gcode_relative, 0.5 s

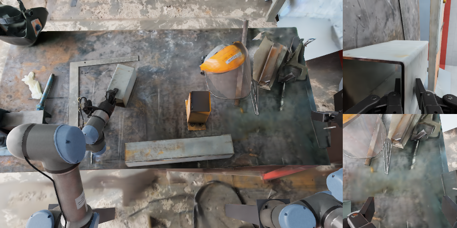R 367 -567 423, 48 -1 -88, -3 -100 0, 88. L 623 270 102, 89 -24 -40, 38 -10 92, 21. Camera 81 -9 1226, 34 -1 -94, -2 -100 0

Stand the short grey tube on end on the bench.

T2 G91 G1 X11.5 Y-3.0 Z35.7 A0.1 B0.4 C0.0 S0.3
